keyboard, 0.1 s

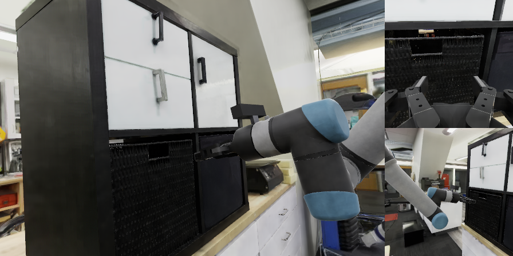R 39 50 590, -67 21 72, 73 0 68, 65. Camera 370, 0 -4 100, 100 7 0

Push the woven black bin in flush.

> z20
